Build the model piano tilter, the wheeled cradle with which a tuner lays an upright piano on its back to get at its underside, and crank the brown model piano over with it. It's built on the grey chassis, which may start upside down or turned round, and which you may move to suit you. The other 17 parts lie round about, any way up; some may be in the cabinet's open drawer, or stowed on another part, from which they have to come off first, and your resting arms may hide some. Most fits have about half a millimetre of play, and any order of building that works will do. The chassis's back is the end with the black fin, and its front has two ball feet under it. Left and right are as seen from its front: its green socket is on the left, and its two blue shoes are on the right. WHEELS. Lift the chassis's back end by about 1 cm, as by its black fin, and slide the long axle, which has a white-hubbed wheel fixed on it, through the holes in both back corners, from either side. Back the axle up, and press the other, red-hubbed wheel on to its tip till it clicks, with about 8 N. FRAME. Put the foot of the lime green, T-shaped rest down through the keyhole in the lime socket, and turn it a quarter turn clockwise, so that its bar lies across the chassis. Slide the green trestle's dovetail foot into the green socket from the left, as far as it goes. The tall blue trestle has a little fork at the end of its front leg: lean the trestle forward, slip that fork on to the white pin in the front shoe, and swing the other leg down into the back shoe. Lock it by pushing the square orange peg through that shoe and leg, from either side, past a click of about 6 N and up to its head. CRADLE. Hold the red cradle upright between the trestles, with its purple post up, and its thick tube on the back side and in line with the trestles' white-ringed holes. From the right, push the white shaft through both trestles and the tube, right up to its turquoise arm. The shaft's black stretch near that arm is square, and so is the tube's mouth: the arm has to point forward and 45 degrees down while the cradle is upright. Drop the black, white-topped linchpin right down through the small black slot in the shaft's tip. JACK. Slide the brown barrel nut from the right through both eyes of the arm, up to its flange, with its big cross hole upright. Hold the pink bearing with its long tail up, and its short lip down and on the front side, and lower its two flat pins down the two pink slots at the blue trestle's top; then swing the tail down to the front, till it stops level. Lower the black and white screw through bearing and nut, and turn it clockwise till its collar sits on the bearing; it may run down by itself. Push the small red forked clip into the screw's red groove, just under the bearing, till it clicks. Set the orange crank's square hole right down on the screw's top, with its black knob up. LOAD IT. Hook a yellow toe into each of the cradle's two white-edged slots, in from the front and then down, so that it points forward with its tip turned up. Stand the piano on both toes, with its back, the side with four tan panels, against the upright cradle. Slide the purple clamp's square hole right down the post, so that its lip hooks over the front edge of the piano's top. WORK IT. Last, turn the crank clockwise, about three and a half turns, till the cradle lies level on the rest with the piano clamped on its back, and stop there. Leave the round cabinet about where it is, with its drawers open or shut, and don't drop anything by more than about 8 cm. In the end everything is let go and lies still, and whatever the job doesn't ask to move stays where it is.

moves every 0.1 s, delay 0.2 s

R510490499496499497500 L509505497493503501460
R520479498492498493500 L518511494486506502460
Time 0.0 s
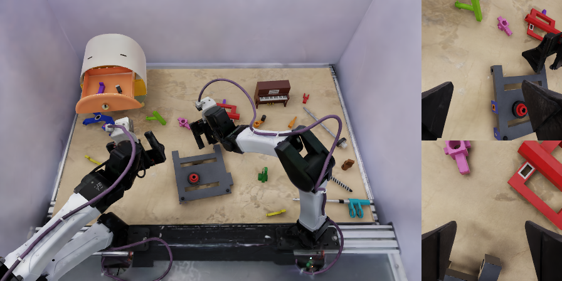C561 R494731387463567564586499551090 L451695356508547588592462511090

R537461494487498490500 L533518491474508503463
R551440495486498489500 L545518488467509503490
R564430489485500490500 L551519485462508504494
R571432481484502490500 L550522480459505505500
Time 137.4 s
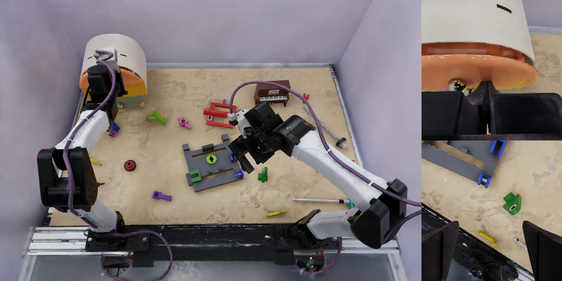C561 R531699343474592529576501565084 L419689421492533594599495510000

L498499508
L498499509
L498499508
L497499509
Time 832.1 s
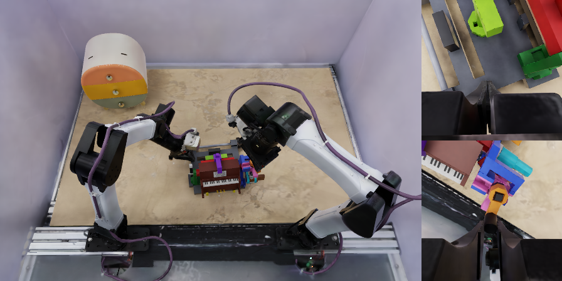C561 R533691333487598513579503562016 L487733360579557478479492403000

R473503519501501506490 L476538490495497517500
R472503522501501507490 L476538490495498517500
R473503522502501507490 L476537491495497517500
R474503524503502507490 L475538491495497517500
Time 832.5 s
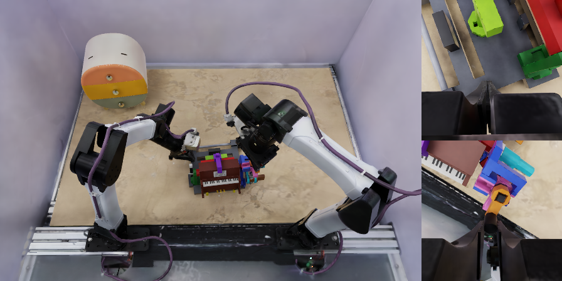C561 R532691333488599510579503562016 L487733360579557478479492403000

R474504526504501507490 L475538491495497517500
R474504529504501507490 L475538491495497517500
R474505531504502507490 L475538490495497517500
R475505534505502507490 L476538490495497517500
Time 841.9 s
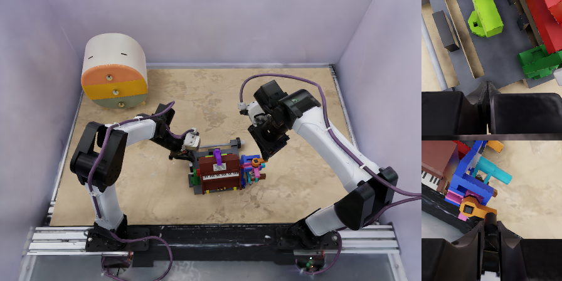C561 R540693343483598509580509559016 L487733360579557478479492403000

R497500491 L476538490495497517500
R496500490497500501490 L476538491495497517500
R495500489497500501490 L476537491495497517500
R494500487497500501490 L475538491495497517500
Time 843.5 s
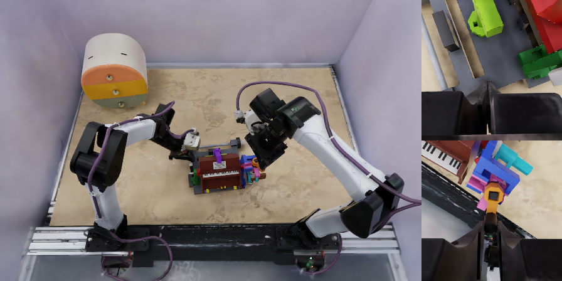C561 R536691334480598506578513561016 L487733360579557478479492403000

R482499502503502503490 L476538490495497517500
R481499504503502503490 L476537491495498517500
R481499505503502503490 L476537491495497517500
R480499506503502503490 L475538491495497517500
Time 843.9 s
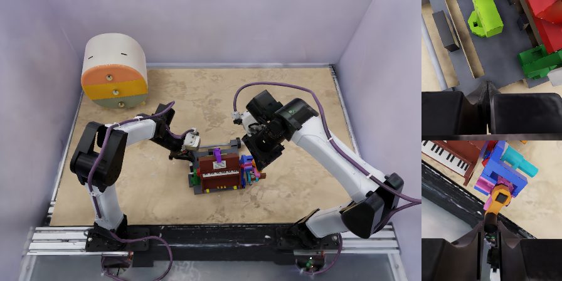C561 R534691333479598507578513561016 L487733360579557478479492403000

R482499507503502503490 L475538491495497517500
R481499508503502503490 L475538491495497517500
R480499509503502503490 L475538490495497517500
R478499510503502503490 L476538490495497517500
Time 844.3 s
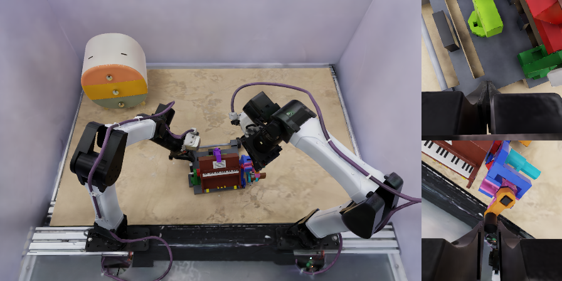C561 R532691333479598508578512561016 L487733360579557478479492403000

R479499510503502503490 L476538490495498517500
R478499512503502504490 L476537491495497517500
R477499513503502504490 L475538491495497517500
R475499515504502504490 L475538491495497517500
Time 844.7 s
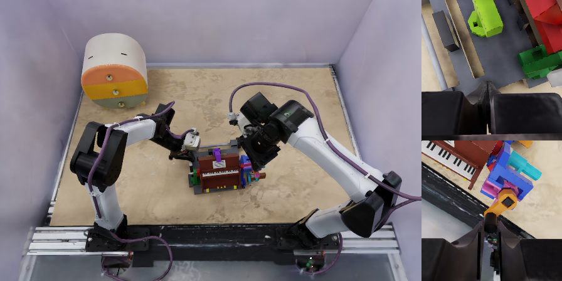C561 R531691333480598508579511561016 L487733360579557478479492403000

R474499517504502504490 L475538491495497517500
R475499518505502503490 L475538490495497517500
R475500520505502503490 L475538490495497517500
R476500521506502503490 L476538490495497517500
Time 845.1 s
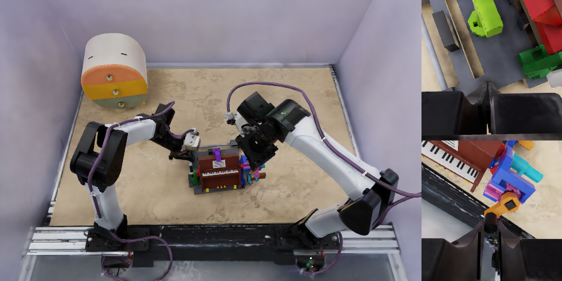C561 R530691334480598508579511561016 L487733360579557478479492403000

R477500522506502503490 L476537491495497517500
R478500523507502503490 L476537491495497517500
R479501525507502503490 L475537492495497517500
R480501526507502503490 L475538491495497517500
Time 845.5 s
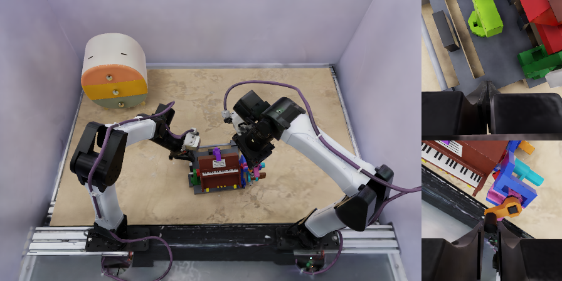C561 R528691335481598508579511560016 L487733360579557478479492403000

R481501527508502502490 L475538491495497517500
R482501529508502502490 L476538490495497517500
R483502531508502501490 L476538490495497517500
R484502530508502501490 L475538490495497517500
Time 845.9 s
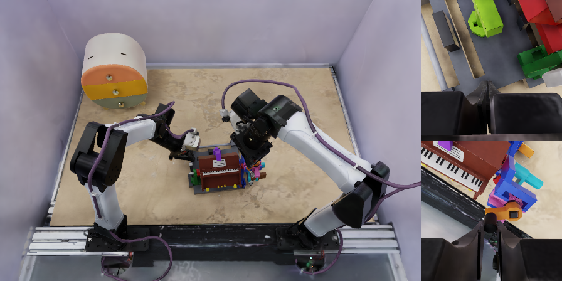C561 R527692336481598507579511560016 L487733360579557478479492403000

R486502531508502501490 L475538491495497517500
R489502530508502501490 L475537492495497517500
R490502530508502501490 L476537491495497517500
R492503531508502500490 L476538490495497517500
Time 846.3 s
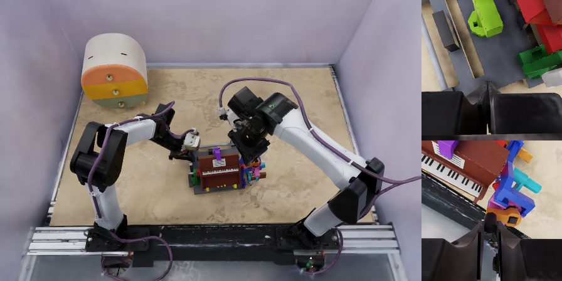C561 R525692338482598507579510560016 L487733360579557478479492403000

R493503532508501500490 L476538490495497517500
R495503532508501499490 L475538491495497517500
R497503532507501499490 L475538491495497517500
R500503531507501498490 L475538491495497517500
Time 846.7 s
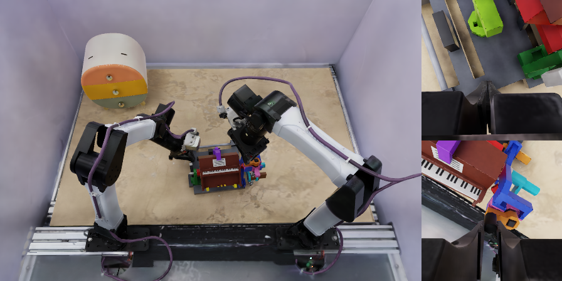C561 R525692340482598507579510560016 L487733360579557478479492403000

R501504531507501498490 L475538490495497517500
R504504529507501497490 L475538491495497517500
R506504528507501496490 L476538491495497517500
R508504528507501495490 L476538491495497517500
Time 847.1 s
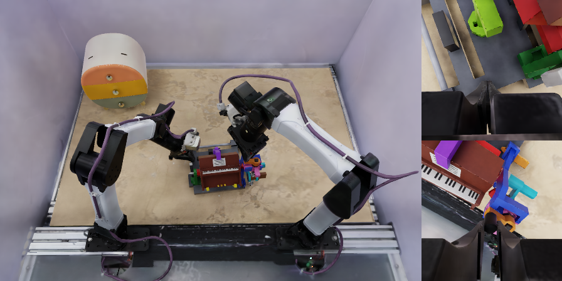C561 R525692342481598506579511560016 L487733360579557478479492403000

R511504527507501495490 L476538490495498517500
R512504526507501494490 L475538491495497517500
R513504524506501494490 L475538491495497517500
R515504520505501494490 L475538491495497517500
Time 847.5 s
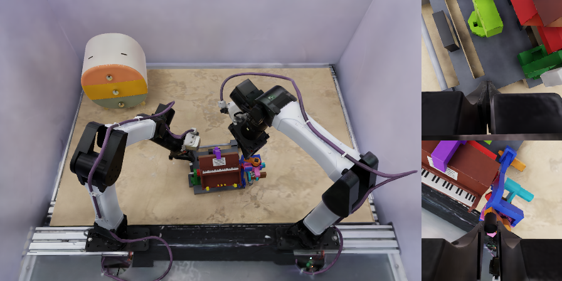C561 R525693344480598507579512560016 L487733360579557478479492403000

R517504518504501493490 L476538490495497517500
R518504516503501493490 L476538490495497517500
R518504512502501493490 L475538490495497517500
R518504509502500493490 L475538491495497517500
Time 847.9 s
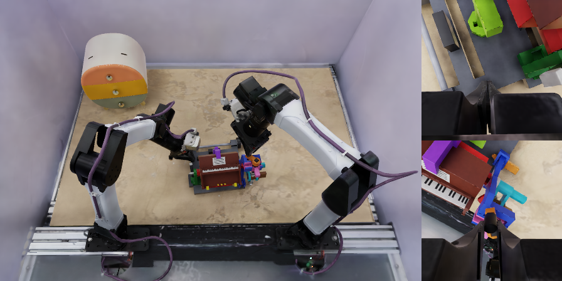C561 R527693347480598508579511560016 L487733360579557478479492403000

R518504507501500493490 L475538492495497517500
R519504504500500493490 L476537491495497517500
R520503502500500493490 L475538490495497517500
R520503500500500493490 L475538490495497517500
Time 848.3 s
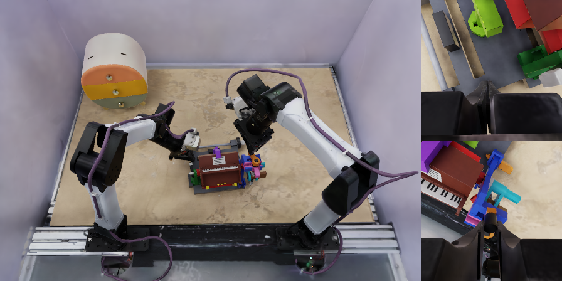C561 R530693348481598508580510560016 L487733360579557478479492403000

R518502498500500495490 L475538491495497517500
R518501496500500496490 L476537491495497517500
R517501496500501497490 L476538491495497517500
R515500495500500498490 L475538490495497517500
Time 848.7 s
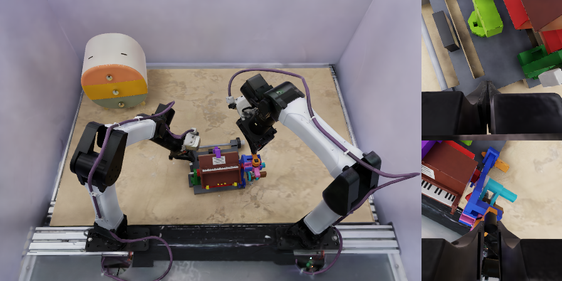C561 R532694349481598508579510560016 L487733360579557478479492403000

R512500496 L475538491495497517500
R509500496 L475538491495497517500
R506500498 L476538491495497517500
R504501498 L475538490495497518500
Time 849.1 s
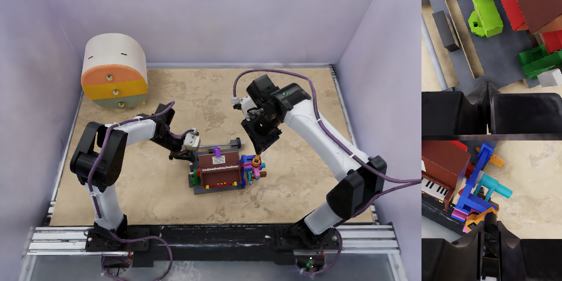C561 R535694348482598509580509560016 L487733360579557478478492403000

R504501498 L475538490495497517500
R504501498 L475538491495497517500
R504501498 L475538491495497517500
R504501498 L476538491495497517500
R504501498 L475538490495497518500
R503501498 L475538490495497518500
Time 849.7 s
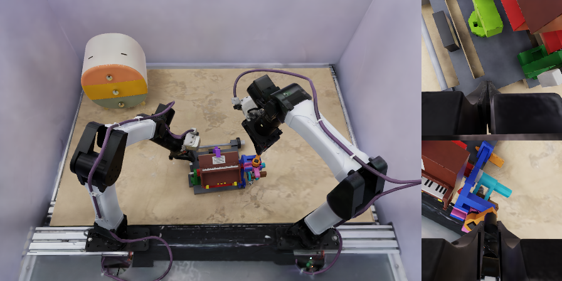C561 R535694348482598509579509560016 L487733360579557478478492403000

R503501499 L475538491495497518500
R502501499 L475538491495497517500
R502501499 L474538491495497518500
R502500499 L475538491495497518500
